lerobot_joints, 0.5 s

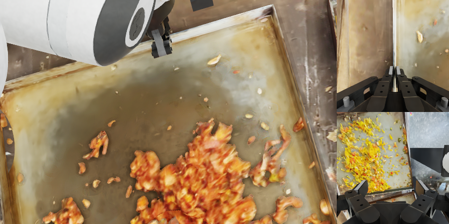R joints -1 -41 -1 -153 -1 112 45, 332 -285 324, 0 0 -100, -100 3 0, 85. L joints 1 33 -10 -115 10 147 13, 597 171 41, 0 -1 -100, -96 -27 0, 4. Camera 284 34 754, 26 16 -95, 4 -99 -16
{"right_j1.pos": -0.8, "right_j2.pos": -40.8, "right_j3.pos": -1.1, "right_j4.pos": -152.7, "right_j5.pos": -1.0, "right_j6.pos": 112.3, "right_j7.pos": 45.3, "right_grip.pos": 100, "left_j1.pos": 1.2, "left_j2.pos": 33.1, "left_j3.pos": -10.3, "left_j4.pos": -114.8, "left_j5.pos": 9.9, "left_j6.pos": 147.4, "left_j7.pos": 13.3, "left_grip.pos": 5}

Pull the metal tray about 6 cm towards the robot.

{"right_j1.pos": -0.8, "right_j2.pos": -40.8, "right_j3.pos": -1.1, "right_j4.pos": -152.7, "right_j5.pos": -1.0, "right_j6.pos": 112.3, "right_j7.pos": 45.3, "right_grip.pos": 100, "left_j1.pos": 0.8, "left_j2.pos": 32.7, "left_j3.pos": -9.9, "left_j4.pos": -115.8, "left_j5.pos": 10.3, "left_j6.pos": 147.4, "left_j7.pos": 12.4, "left_grip.pos": 1}
